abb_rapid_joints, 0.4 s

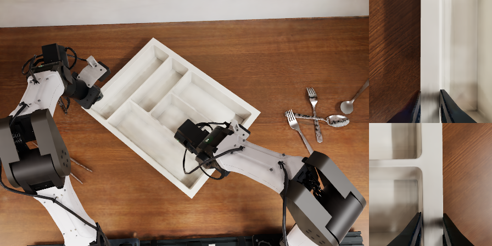R joints 45 100 58 -47 24 87, 253 -87 49, 28 -27 -92, -67 -74 2, 21. L joints 11 120 88 -43 19 51, 454 287 51, 28 -29 -92, -66 -75 3, 20. Camera 18 28 898, 37 -1 -93, -3 -100 0
T_ROB_R: MoveAbsJ [45.2,100.3,58.4,-47.3,23.7,87.3], vmax, fine, tool0;
T_ROB_R: g_MoveTo 21.4;
T_ROB_L: MoveAbsJ [10.9,119.8,88.5,-42.9,19.3,50.6], vmax, fine, tool0;
T_ROB_L: g_MoveTo 19.9;

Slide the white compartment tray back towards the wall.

T_ROB_R: MoveAbsJ [33.1,101.2,61.1,-39.8,22.0,62.3], vmax, fine, tool0;
T_ROB_R: g_MoveTo 11.2;
T_ROB_L: MoveAbsJ [9.1,116.1,84.3,-38.7,15.0,39.6], vmax, fine, tool0;
T_ROB_L: g_MoveTo 12.8;
